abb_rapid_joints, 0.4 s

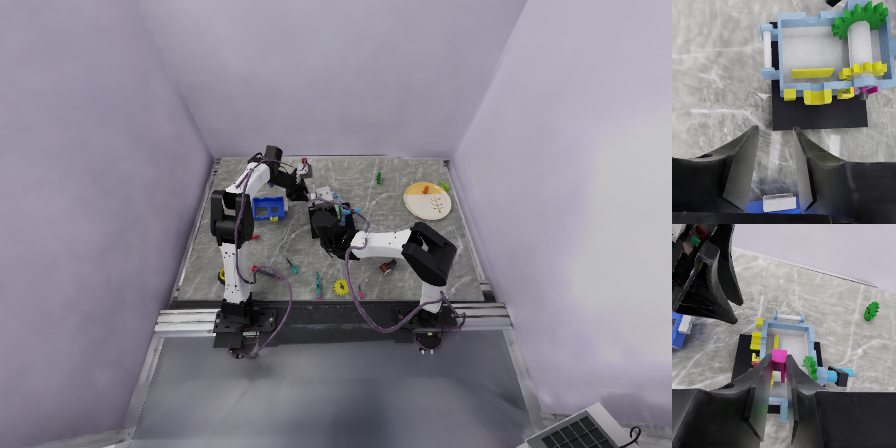R joints 59 105 62 28 53 1, 354 33 175, 98 10 -16, 13 -97 18, 15. L joints -10 125 105 -49 52 64, 454 110 115, 8 -82 -57, -100 -9 0, 36. Camera -196 22 937, 53 -3 -85, -2 -100 2
T_ROB_R: MoveAbsJ [59.4,105.4,62.2,27.9,52.8,1.3], vmax, fine, tool0;
T_ROB_R: g_MoveTo 14.5;
T_ROB_L: MoveAbsJ [-10.2,125.3,105.2,-49.2,52.4,64.3], vmax, fine, tool0;
T_ROB_L: g_MoveTo 35.7;

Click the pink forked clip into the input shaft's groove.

T_ROB_R: MoveAbsJ [60.7,112.1,59.7,51.2,53.2,0.2], vmax, fine, tool0;
T_ROB_R: g_MoveTo 0.0;
T_ROB_L: MoveAbsJ [-10.2,125.1,105.4,-49.2,52.2,64.2], vmax, fine, tool0;
T_ROB_L: g_MoveTo 36.4;
